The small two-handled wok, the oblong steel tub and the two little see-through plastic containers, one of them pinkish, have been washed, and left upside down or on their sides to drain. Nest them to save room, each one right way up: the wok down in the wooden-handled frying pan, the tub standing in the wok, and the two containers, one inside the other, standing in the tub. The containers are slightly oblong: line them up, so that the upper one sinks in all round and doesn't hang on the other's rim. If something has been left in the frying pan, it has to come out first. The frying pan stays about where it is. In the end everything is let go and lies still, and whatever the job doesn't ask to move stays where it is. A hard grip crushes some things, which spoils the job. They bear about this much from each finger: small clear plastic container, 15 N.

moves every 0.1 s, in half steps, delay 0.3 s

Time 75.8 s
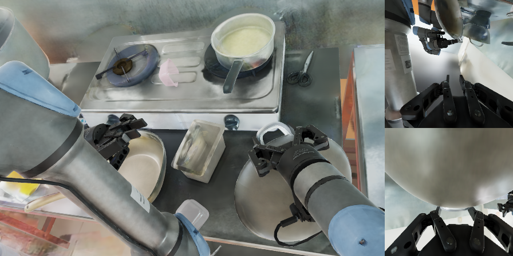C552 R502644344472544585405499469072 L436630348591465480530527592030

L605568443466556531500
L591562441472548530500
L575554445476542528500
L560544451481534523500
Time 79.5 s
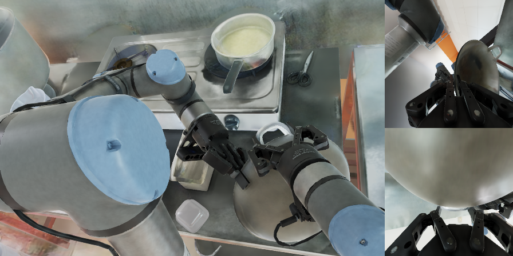C552 R502643344471543585405499469072 L487651317548512413551576539013

R502504500 L500498500500500500489
hold
hold
R502504500
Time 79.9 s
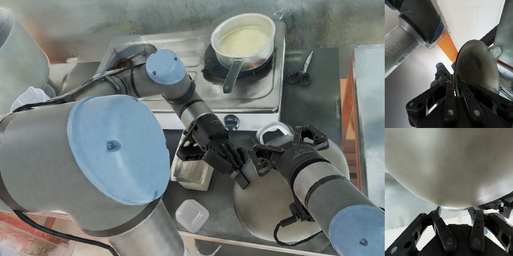C552 R502643344471543585405499469072 L487651317548512413551576539012

R502504500
R502504500
R502504500
R502504500
R502504500
R502504500
R502504500
R502504500
R502504500
R502504500
R502504500
R502504500
R502504500
R502504500
R502504500500500498516
R502504500500500498516
R502504500500500498516
R502504500500500498510
L500502500500500500492
L500502500500500500492
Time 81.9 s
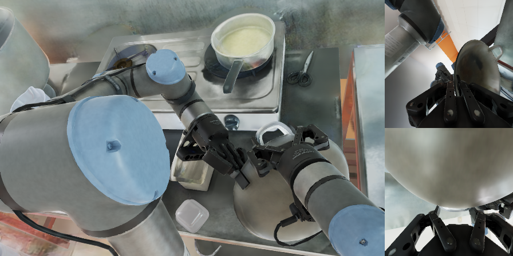C552 R502643344472543585405499469082 L487651317548512413551576539010

L500502502500500500492
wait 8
R502496488
R509482462
R516472443
R517474449
